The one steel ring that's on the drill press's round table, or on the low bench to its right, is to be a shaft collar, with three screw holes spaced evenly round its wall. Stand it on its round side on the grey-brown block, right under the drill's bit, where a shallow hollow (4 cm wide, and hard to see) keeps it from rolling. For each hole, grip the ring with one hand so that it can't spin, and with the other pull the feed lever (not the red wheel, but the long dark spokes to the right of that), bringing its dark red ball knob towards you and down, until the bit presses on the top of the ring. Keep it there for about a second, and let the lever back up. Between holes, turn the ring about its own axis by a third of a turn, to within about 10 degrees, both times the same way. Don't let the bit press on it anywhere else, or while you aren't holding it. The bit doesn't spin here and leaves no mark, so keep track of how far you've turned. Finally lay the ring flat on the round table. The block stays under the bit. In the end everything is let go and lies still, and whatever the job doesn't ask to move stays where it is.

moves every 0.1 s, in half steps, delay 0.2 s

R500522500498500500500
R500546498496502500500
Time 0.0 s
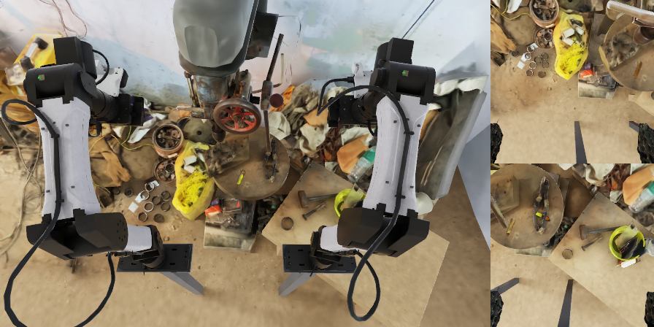C559 R566633363497590544600503502094 L427631361500588548600500501094

R498570498496502500493
R498570498500502498493
R496564502506504498500
R497562506506504498494
R499566510506504496495
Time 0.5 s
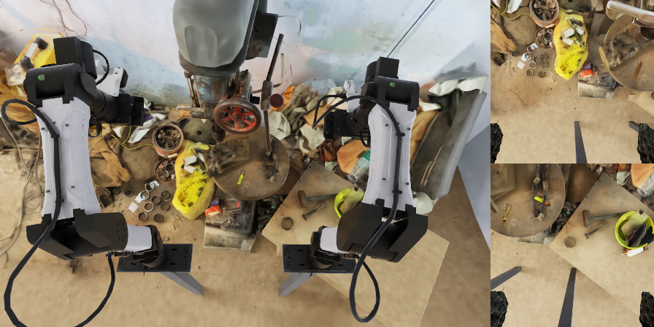C559 R566647361495593535600505502088 L427631361500588548600500501094

R501568512506504496500
R501544512508504495500
R501544512508504497495
R499548514508506497495
R499568508504506498500
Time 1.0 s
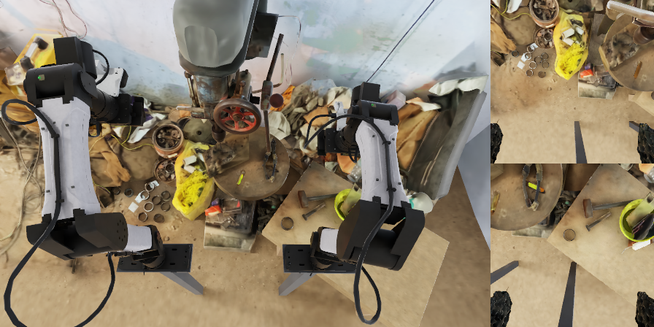C559 R565664360496595531600504500082 L427631361500588548600500501094

R499548508504504498500
R499548512506504496494
R499556514506504496494
R499576508500504498500
R501558508
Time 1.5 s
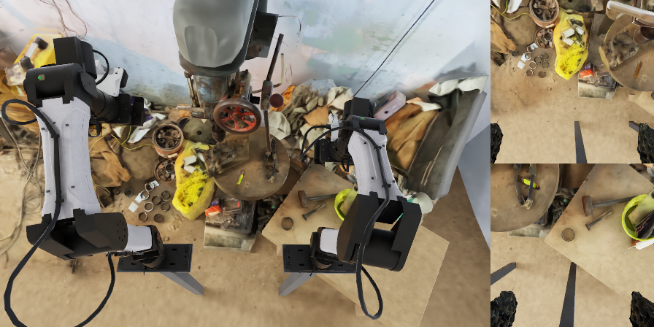C559 R565676360497595530600503499074 L427631361500588548600500501094

R501558514500504498495
R501566514502504498495
R499582510498506498500
R499564508
R499560514500504496495
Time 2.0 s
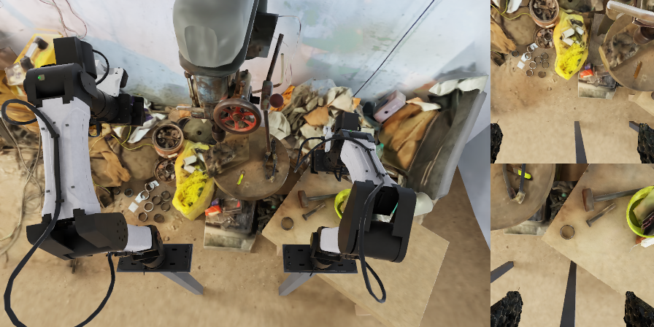C559 R565691359498596526600503497068 L427631361500588548600500501094

R499564516502504496495
R499582508498504496500
R500566504
R501562510500504498494
R501566516502504498494
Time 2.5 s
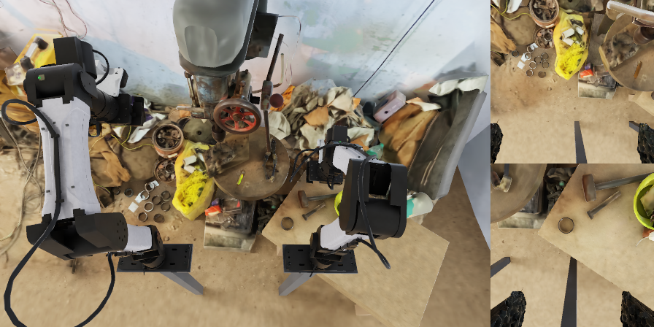C559 R564707358498598521600503495064 L427631361500588548600500501094

R499582510498506498500
R499566506
R499562510500504496495
R499566514502504496495
R499584508498504496500
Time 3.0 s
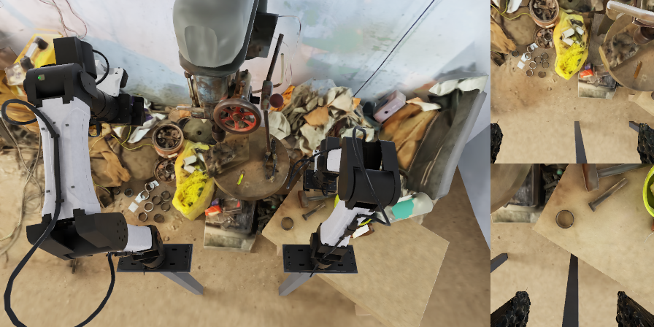C559 R564720357498599517600503494059 L427631361500588548600500501094

R498568500
R501564506500504498494
R499568512502504498494
R499584506498506498500
R499566506
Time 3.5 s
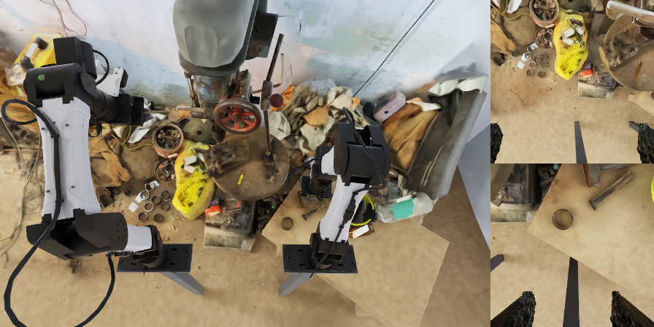C559 R564735358499599514600502492050 L427631361500588548600500501094

R500560520500504496495
R499564530502504496495
R498582526500504498500
R499564512
R499564510498504498494
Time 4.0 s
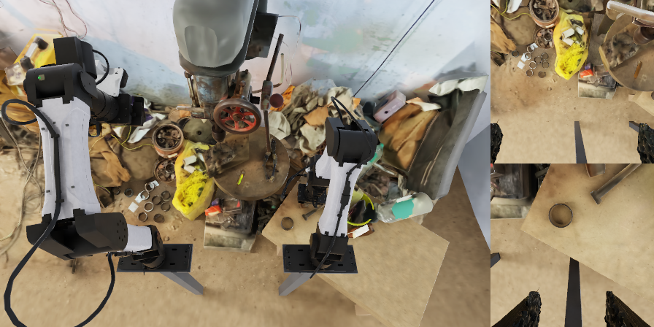C559 R563751357500600510600501490044 L427631361500588548600500501094

R497570516498506498494
R495586514494506499500
R496568504494504499500
R496568498492504499494
R496572500492504499494
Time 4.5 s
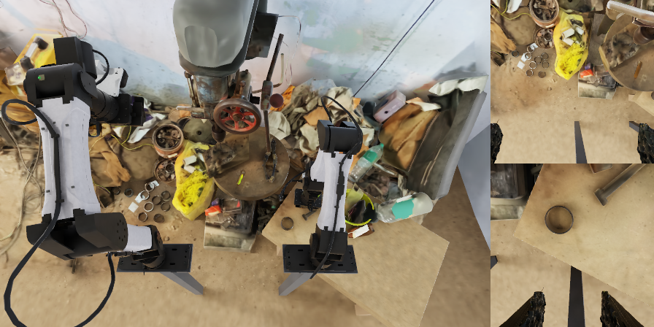C559 R563764358499600507599501488039 L427631361500588548600500501094

R494590501490504499500
R495570492490504499500
R495570488492504499495
R495574488492504499495
R495590490490504499500
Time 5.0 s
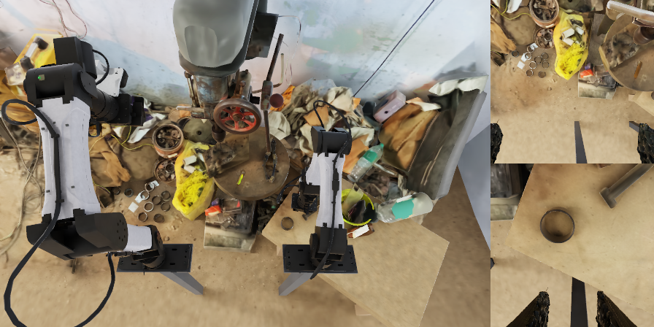C559 R562780359499600504599501486032 L427631361500588548600500501094

R495570486490504499500
R497564484492502499500
R496558482492502499500
R496562482492502499500
R496554480492502499500
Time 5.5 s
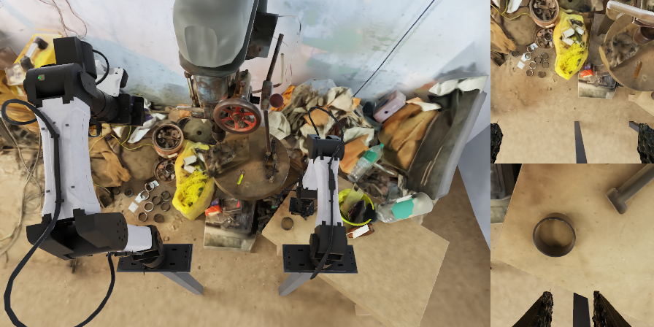C559 R562794360499600503599501485029 L427631361500588548600500501094

R496544482492502499500
R497532484492500499500
R496528482492500499500
R496526476492500499500
R496528472490500499500
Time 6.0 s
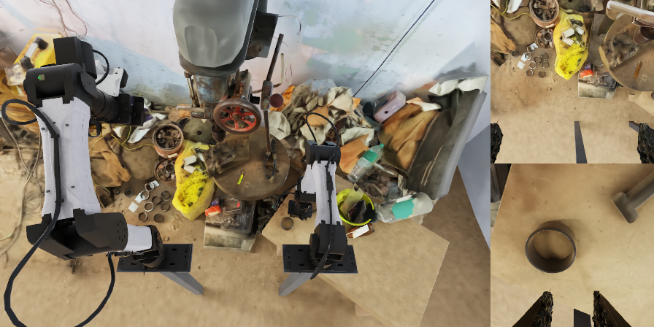C559 R562802361499600503599501485029 L427631361500588548600500501094

R496528472490500499500
R496528476492500499500
R496526478492500499500
R496522476492500499500
R496516476492500499500
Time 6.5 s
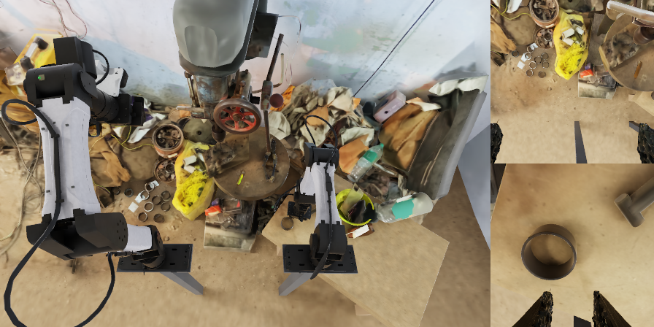C559 R562805361499600503599501485029 L427631361500588548600500501094

R496512476492500499500
R496510480492500499500
R496510478492500499500
R496510478492502499500
R498508476492502499500
R500506480492502499500
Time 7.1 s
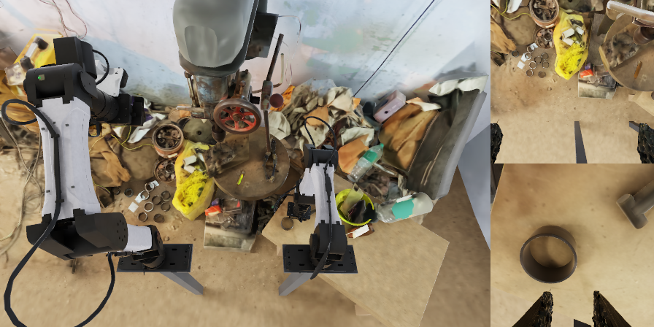C559 R561807360499600502599501485029 L427631361500588548600500501094

R503502486494500499500
R501500492
R502500496
hold
hold
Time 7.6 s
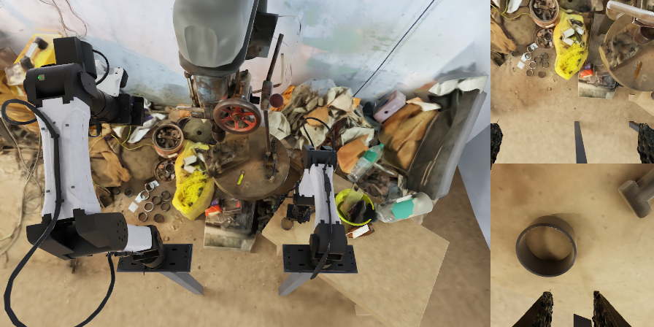C559 R561808358500600499599500484029 L427631361500588548600500501094

hold
R500520502
R500540502
R500556500
R499554494
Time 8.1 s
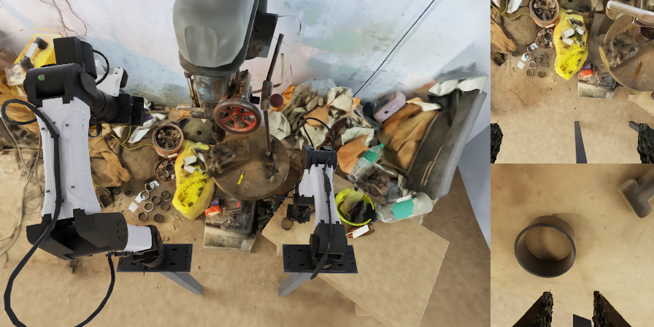C559 R561809358500600499599500484029 L427631361500588548600500501094

R501546494
R500536498498500500494
R500528502500500500494
R502522500
R502518498
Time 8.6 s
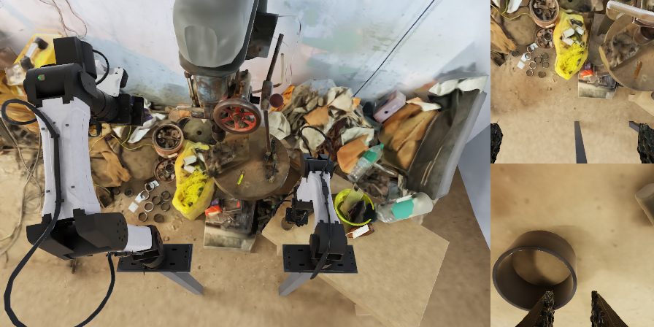C559 R561819358500600499599500484026 L427631361500588548600500501094

R502516496
R500516498
R500518498
R502516500
R502510498498500500495
